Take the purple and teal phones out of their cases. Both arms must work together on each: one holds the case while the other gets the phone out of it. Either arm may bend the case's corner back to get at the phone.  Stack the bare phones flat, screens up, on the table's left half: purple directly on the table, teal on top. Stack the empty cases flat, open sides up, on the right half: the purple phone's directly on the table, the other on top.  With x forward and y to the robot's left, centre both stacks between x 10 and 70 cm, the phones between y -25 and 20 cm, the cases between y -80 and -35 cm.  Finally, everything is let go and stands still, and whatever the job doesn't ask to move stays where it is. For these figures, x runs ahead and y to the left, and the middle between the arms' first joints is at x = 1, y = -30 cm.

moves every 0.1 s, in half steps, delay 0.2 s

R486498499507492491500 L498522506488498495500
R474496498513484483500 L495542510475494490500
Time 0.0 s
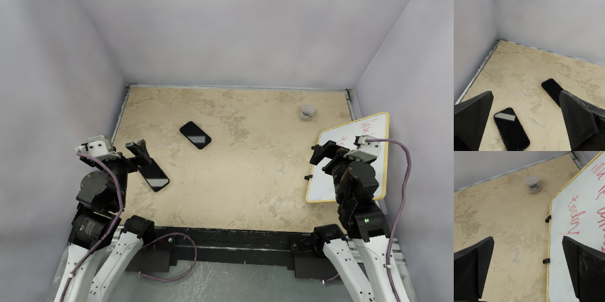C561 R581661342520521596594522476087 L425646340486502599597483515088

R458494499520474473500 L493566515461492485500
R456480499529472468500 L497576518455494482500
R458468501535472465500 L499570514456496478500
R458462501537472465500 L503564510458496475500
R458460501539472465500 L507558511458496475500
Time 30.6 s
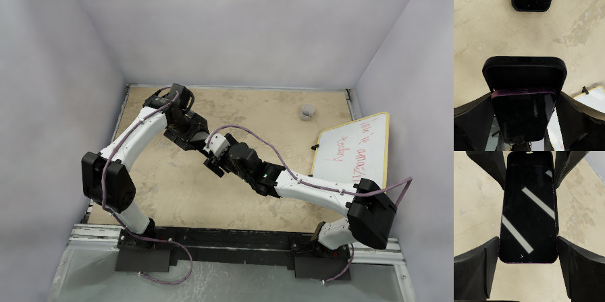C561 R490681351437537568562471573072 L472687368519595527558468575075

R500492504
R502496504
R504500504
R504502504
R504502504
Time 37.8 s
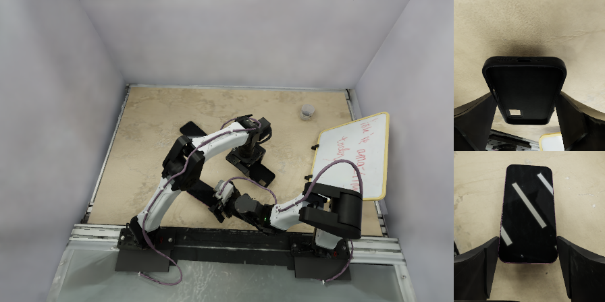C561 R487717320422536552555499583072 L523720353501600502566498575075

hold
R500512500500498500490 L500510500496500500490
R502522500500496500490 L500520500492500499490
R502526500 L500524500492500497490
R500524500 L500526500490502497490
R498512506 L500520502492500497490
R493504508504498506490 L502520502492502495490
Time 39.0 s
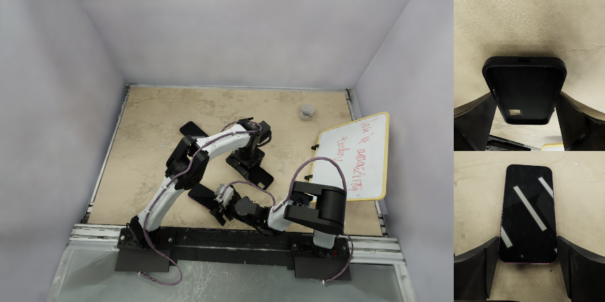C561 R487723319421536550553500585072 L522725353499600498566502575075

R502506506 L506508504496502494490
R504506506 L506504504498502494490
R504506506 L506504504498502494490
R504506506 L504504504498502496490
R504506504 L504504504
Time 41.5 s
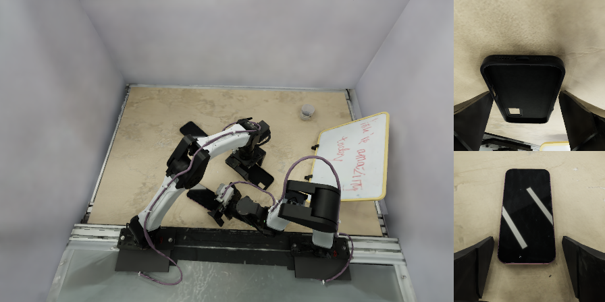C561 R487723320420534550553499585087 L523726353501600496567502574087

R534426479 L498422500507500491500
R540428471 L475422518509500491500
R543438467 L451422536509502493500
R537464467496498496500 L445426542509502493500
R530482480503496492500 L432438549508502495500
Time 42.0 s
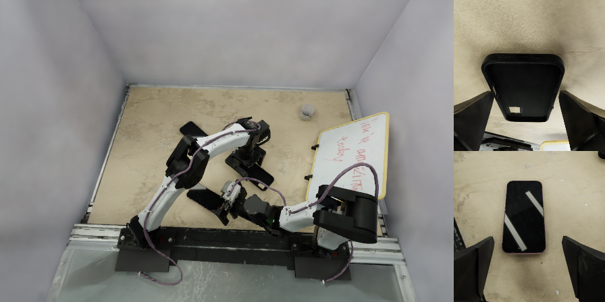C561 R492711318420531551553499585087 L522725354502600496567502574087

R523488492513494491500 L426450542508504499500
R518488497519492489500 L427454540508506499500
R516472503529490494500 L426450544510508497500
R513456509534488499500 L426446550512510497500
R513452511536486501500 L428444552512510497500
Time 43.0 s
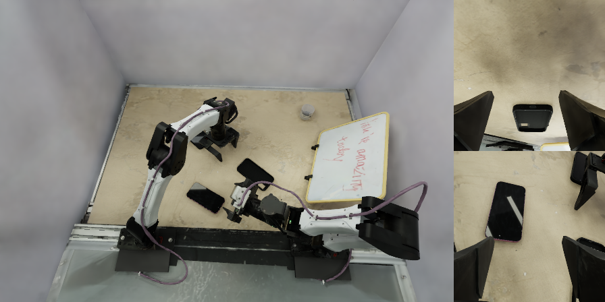C561 R501700320417523551545471585087 L494722375502600497567501574087

R504440506540480505500 L431442561516510499500
R504438504540480505500 L427446562516508501500
R504436502540478505500 L423456556512508503500
R504436502540478505500 L424466548508508505500
R504438502540478505500 L422476548506508504500
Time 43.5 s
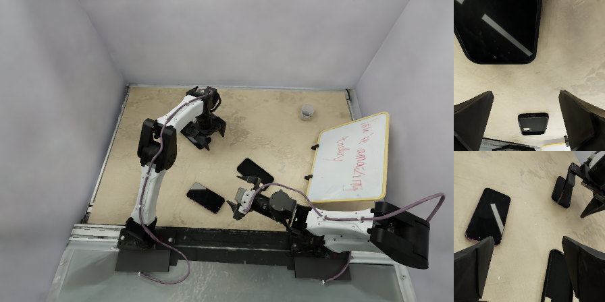C561 R504693323414514549537452580087 L481718387504600504568494573087

R504440500540478505500 L420482548504508506500
R504442498540478505500 L424482544504508506500
R506434500544476503500 L424486546502508506500
R508428503550472504500 L424490542499510508500
R510422503556470502500 L442498529497508508500
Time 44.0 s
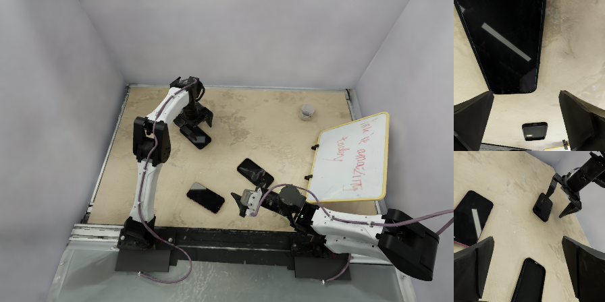C561 R506686327410505544531435570087 L467717399504600506569493572087

R510420501558468503500 L457502513493508509500
R506416494560466503500 L474496496493506508500
R506410494562466503500 L489484491496506506500
R504406494564466503500 L495478488498504504500
R504398496566466503500 L495472492
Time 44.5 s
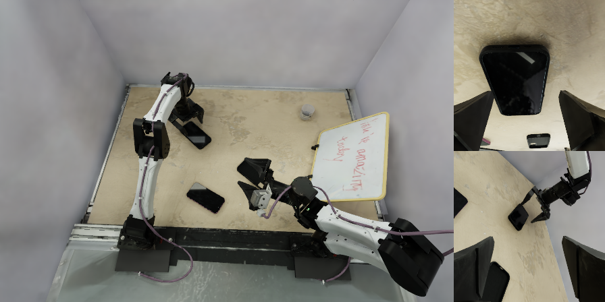C561 R512678332406497535522417552087 L459721404502600504570496571087

R502396496564466503500 L496476496
R500406494560466503500 L496476498
R497424488548470502500 L498476500
R495436486542472501500 L498480500
R497442486536476501500 L498484500
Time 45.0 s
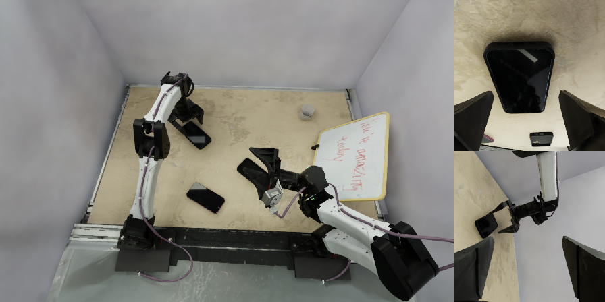C561 R515666336403489520516405525087 L458720403501600502571497570087

R499446492532480503500 L500490500
R500450494528484502500 L502490500
R498456494524486502500 L502490500
R498456494524486502500 L502490500
R500456496522488500500 L502490500
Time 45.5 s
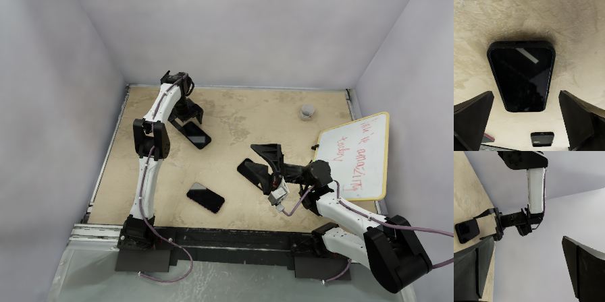C561 R516661336401487510514402511087 L458719403500600502571498570087

R500462498518490499500 L502490500
R498468496514492501500 L502490500
R496476494508492501500 L502494500
R494480496504494500500
R496482498504494500500 L502504498
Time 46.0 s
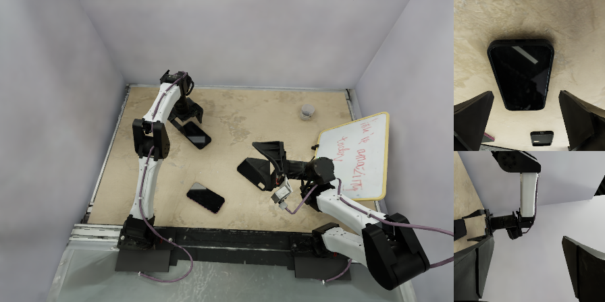C561 R517658336401486506514401503087 L458718404500600504571497570087

R496482498 L500506496
R496486500 L500504498
R498492500
hold
hold
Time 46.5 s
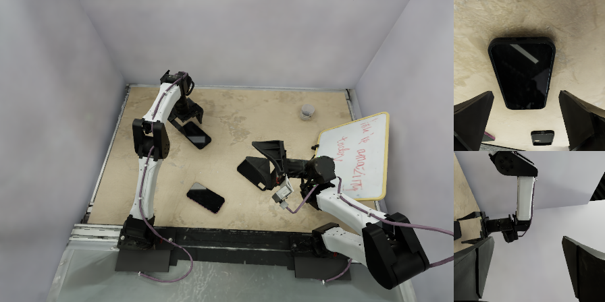C561 R516656335401486503514401500087 L458718403500600503571498570087

hold
hold
hold
hold
hold
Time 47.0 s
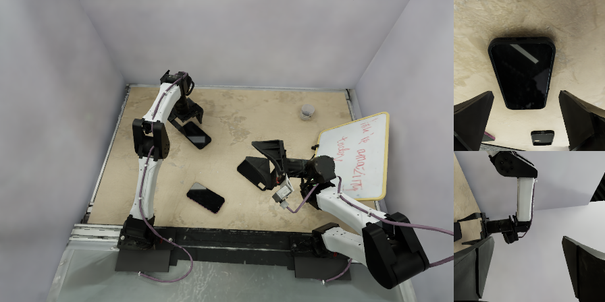C561 R516655335401486502514401501087 L458718403500600503571498570087

L500514496496500502500
L501526492492498503500
L499530488490498503500
L499540488490498503500
L497552488488498503500
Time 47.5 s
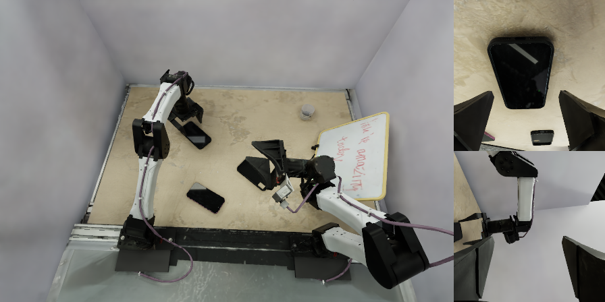C561 R516655335401486502514401501087 L458717403501600504571497570087

L497558488486498505500
L497562486486498505500
L497564486486498505500
L497562488486498505500
L497562488486498505500
L497564488486496505500
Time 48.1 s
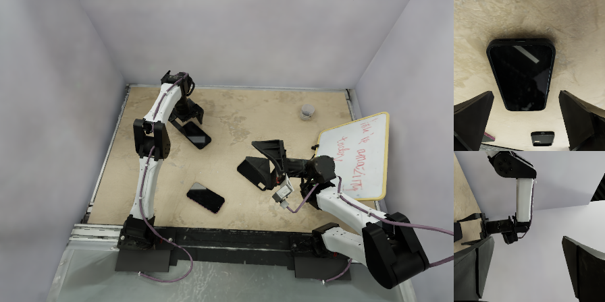C561 R516655335401486502514401501087 L458719403500600502571498570087

L499556490488496503500
L499544492492498503500
L499538492492498503500
L499538492492498503500
L499538490492498503500
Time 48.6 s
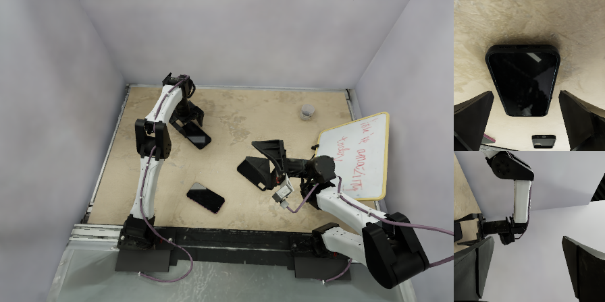C561 R516655335401486502514401501087 L458722402499600500572501570087

L499536492492498503500
L499530492494498502500
L498522494494498502500
L498510496
L498504498
L498504498
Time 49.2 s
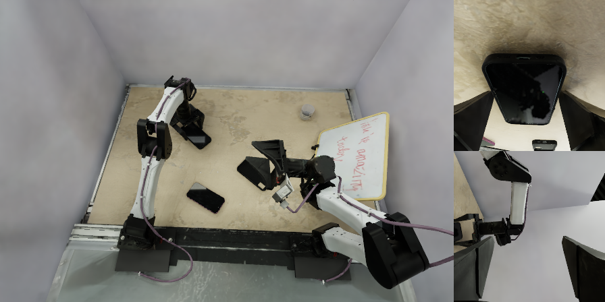C561 R516655335401486502514401501087 L458726402498600497571503570087

L498504498
L498504498
L498504498
L498504498
L498504500
L498504500
L500504500
hold
L500504500500500500460
L500504500500500500460
L498502498500500500460
L498504498498500500460
L498502496498500502460
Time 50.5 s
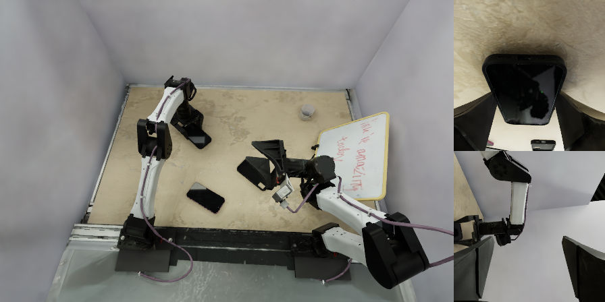C561 R516655335401486503514401501087 L458726402499600497571503571075

L496502496498500502460
L498472496504502498490
L500444494510502495490
L501430492512502495490
L509406483517508487490
L520380477522514480490
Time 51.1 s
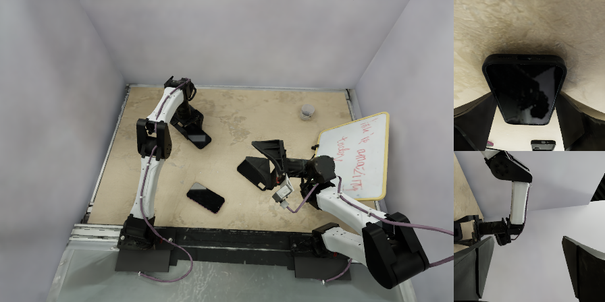C561 R516655335401486503514401501087 L458726401499600498570502571075

L524372480524516476490
L537354483531522466490
L554350482536528457490
L550368480531526458490
L556368472530530454490
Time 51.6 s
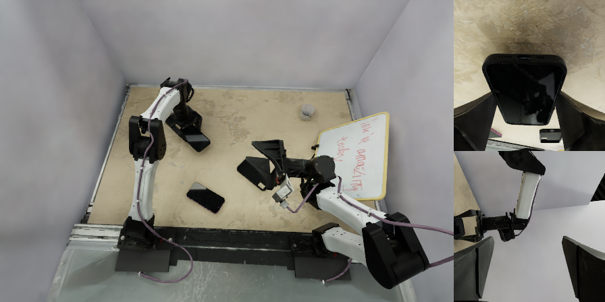C561 R516655335401486503514401501087 L459719395505600500574497567075

L562366471532534450490
L556380474530530456490
L561370467530532452490
L565362465532534448490
L561374467530532454490
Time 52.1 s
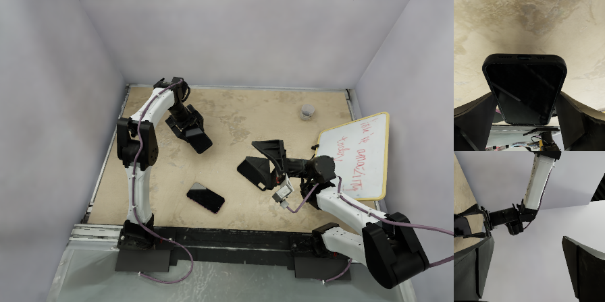C561 R516655335401486503514401501087 L463710388520598503579482559075

L563368461532534450490
L566364457532536448490
L559376461530532452490
L562368455530534448490
L564364451532536446490
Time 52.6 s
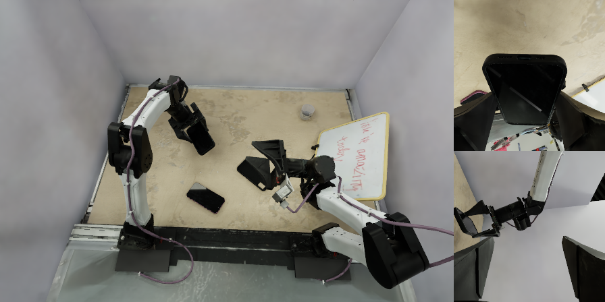C561 R516655335401486503514401501087 L470699381539592505581463546075

L558376452530534450490
L560368449532536448490
L565362443532538444490
L556372448530532448490
R470508504 L559366442530534446490
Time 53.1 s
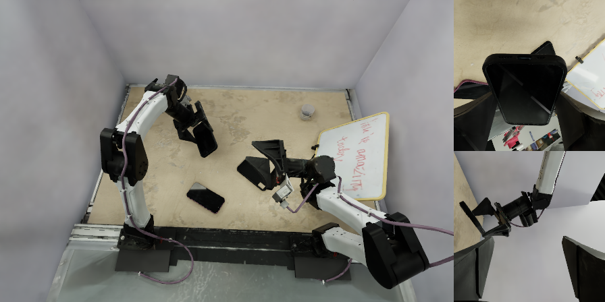C561 R516655335401486503514401501087 L477690375555583504578447533075

R441514507 L559362438531536442490
R439516507 L552372446530534446490
R433516507 L553372442528534446490
R443508508 L549376444528532448490
R441502505 L544378445528530450490
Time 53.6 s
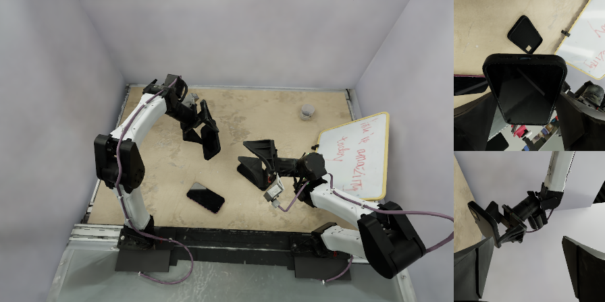C561 R508658337401486502514401502087 L484680368569572501571432520075

R454502504 L538386449526526454490
R464500503 L532392454525524458490
R468496499 L525398460523522462490
R468494495 L523404462523520464490
R470494494 L521406464523518466490
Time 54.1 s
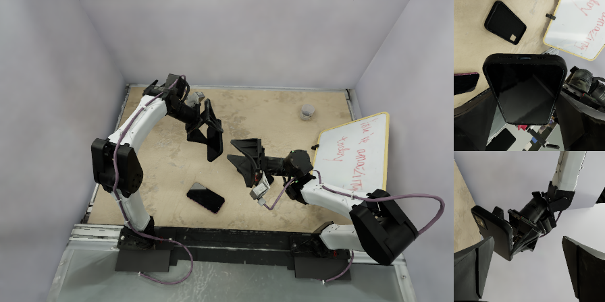C561 R500658339401486504514401501087 L488675364577564498564424513075

R474496494 L521406464523518466490
R479500492 L519408463523518468490
R479498490 L517412465522516470490
R479496488 L515414467520516470490
R479496488 L512416469520514472490
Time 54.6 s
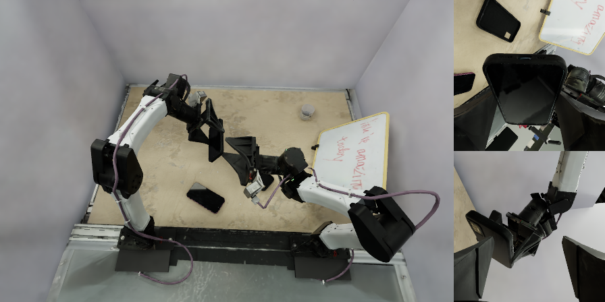C561 R497656339401486505514401500087 L489673363578562497562422510075

R483498489 L512416469520514472490
R487498489 L512416469520514472490
R489498487 L512420471518512473490
R489500487 L512434475514512477490
R489500487 L510456481507510483490
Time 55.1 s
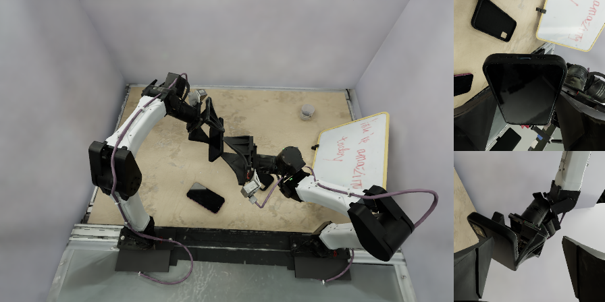C561 R495656340401486506514401501087 L490668362581558498558419504075

R491500487 L507480491501506488490
R495500492 L504494498498504494490
R498500496
L500504502
L500506504
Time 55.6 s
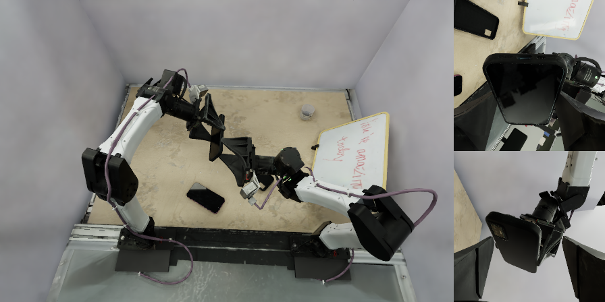C561 R494656338401486504514401501087 L491662359586551497551414498075

L500506504
L500506504
L500506504
L500506504
L500506504
L500506504
L506510502498498506490
L514514501499496510490
L520516500501496512490
L524516502503494514490
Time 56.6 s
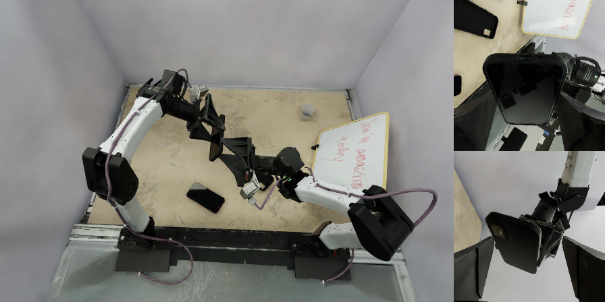C561 R494656338401487504514401501087 L492662359586551496551414498075

L515516507503492514490
L513516511503490514490
L515514511503490512490
R500496498 L519512512505492512490
R500494498 L521510510505492510490
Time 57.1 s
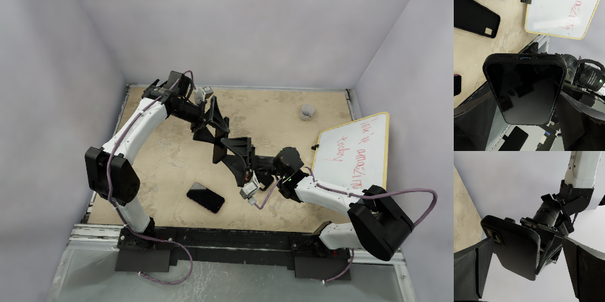C561 R494657338401487504513401502087 L495664358583555496555417498075

R502492498 L523508510505492508490
R502492498 L517506511504492506490
R502492500 L509504513504492506490
R502494500 L507504513504494504490
R500496500 L505504512504494504490
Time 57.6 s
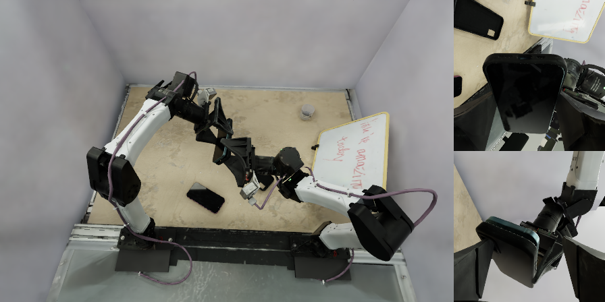C561 R494656338401487503513401502087 L497665357582558497558418499075

R500496500 L505504512504494504490
L505504512504494504490
L501504510504496504490
L499502510504496502490
L499500508
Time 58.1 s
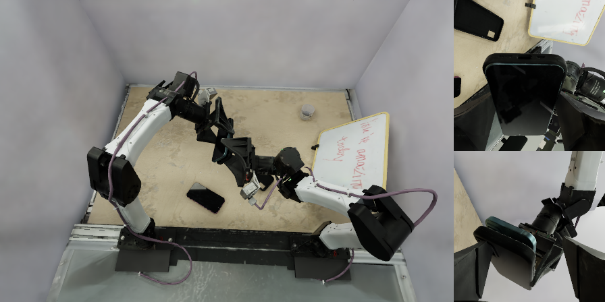C561 R494656338401487503513401501087 L498666358581559498559419500075

L500500504
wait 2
R514510499
R528520500
R544532499
R555542494
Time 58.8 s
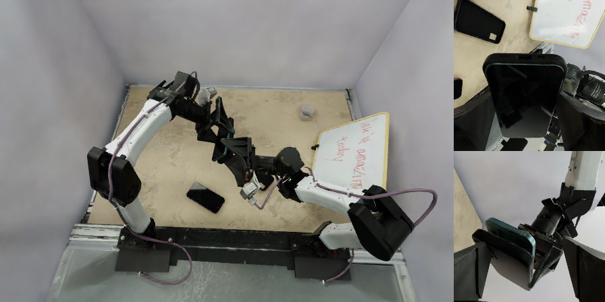C561 R494656338401486504514401500087 L498666359581559500559419499075

R539546487484506501500 L488508499496492506490
R520544479470510504500 L480516498491484511490
R506540474458516505500 L470526502487476517490
R502540478451524506500 L462528503484468521490
R507544489445530506500 L458520503486464521490
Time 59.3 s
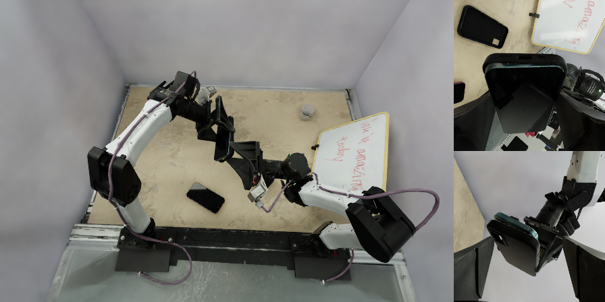C561 R500660336401485505515401503087 L498668361579562503562421501075

R509548489441530505500 L455516507490462521490
R514554495437532505500 L455518511490460523490
R522566504436536501500 L455518511490460521490
R525576512434536499500 L455520509488460521490
R527580516432536499500 L453522506488460521490
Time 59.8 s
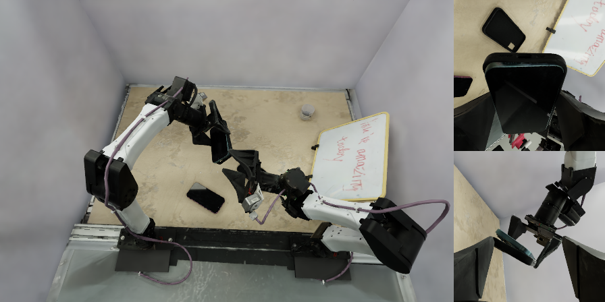C561 R498661330404481519524406525087 L492674362568572512570431519075

R520578526432536499500 L453520508488460523490
R514574531432536497500 L453520506488460523490
R503568538434534497500 L453520506488458523490
R494552546438534499500 L450524500486458523490
R488536549440534503500 L448524498486458525490
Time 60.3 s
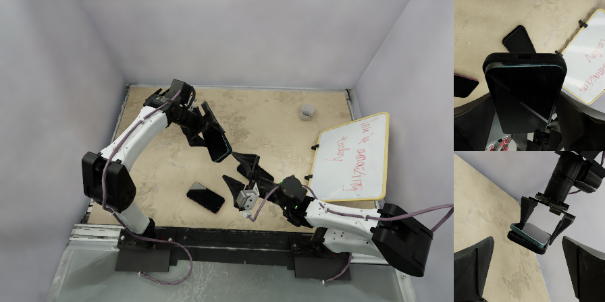C561 R499668331409488539532419549087 L487679365555581521572441538075

R486538549440534503500 L448524498484458525490
R488544545440532501500 L446524498484458525490
R489546543440532501500 L446526496484458525490
R487548543440530501495 L446528496484460525490
R485548541440530501495 L446532496484460525490
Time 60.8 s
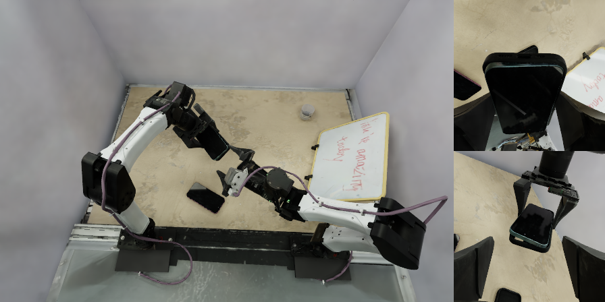C561 R495669340418499557546441566087 L480683368537589528567454558075

R476552548440528501500 L452530492484466523490
R472552552444528500500 L459528491484472519490
R481550543456522499500 L467524487485480515490
R487550539466518495500 L473520486487486513490
R491546533476516496500 L477518484489492511490
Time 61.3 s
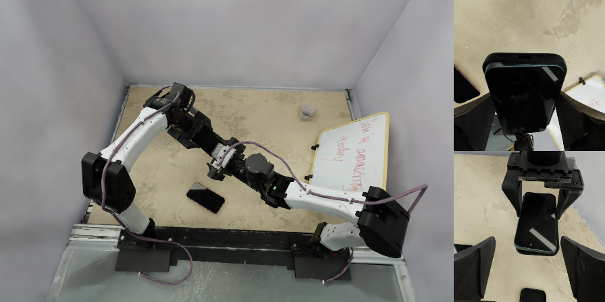C561 R486671347425514564557463574083 L475686369524592530559461571075

R489536537482514497500 L481516486489494509490
R491532535484512497500 L481516486489496507490
R495526532488512497500 L481516486489496507490
R502520528490510497500 L485514487491498507490
R502520524492510495500 L489510491494498506490
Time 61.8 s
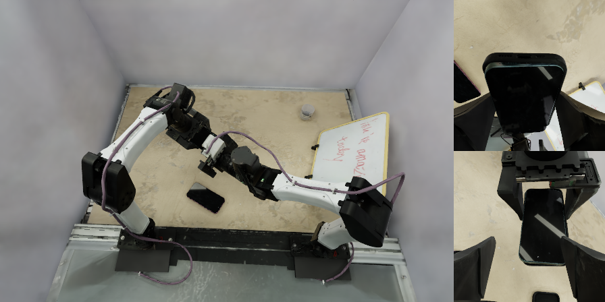C561 R482675351427520565559470575083 L474686369522593529558464573075

R502522524492508495500 L492506495
R502522526494508496500 L496504498
R502524528494508496500
R504522524494508496500
R507518519494508496500
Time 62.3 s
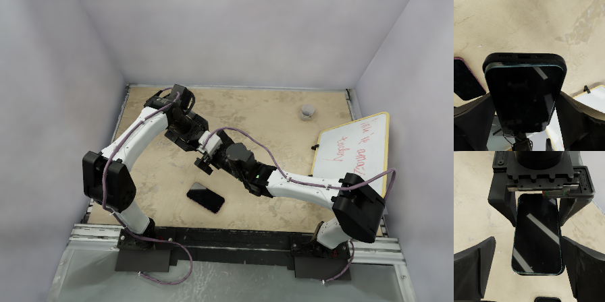C561 R479676353428521566560471575083 L473688367519595526558468575075

R509514515496506498500
R513514513496506498500
R513516513496506498500
R513516513496506498500
R511516511496506496500
R508516507496506496500
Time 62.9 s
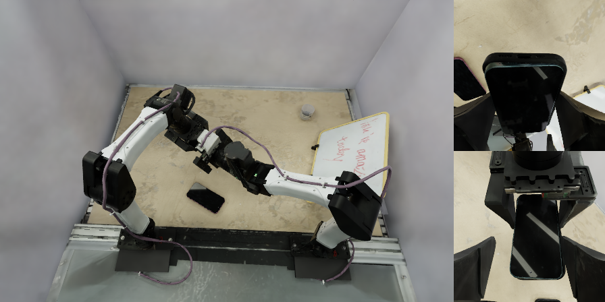C561 R479676355429522567561471574083 L473688367519595526558468575075

R506512502
R504508502
hold
hold
hold
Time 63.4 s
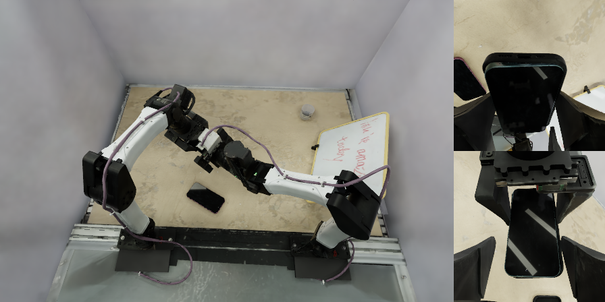C561 R480678356431524568562472573083 L473688367519595525558468575075

hold
R502504500498500498500
R506508500496502496500
R506510498
R508512499496502496500
R508512499496502496500
R508512499496502496500
R508512499496502496500
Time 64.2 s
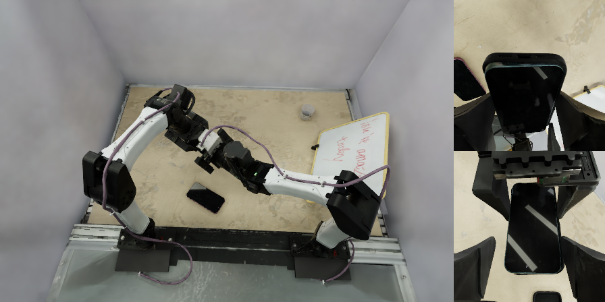C561 R481680356432527568562471573083 L473688367519595526558468575075

R506512498496502496500
R506510498
R504508498
R502504500
R502504500
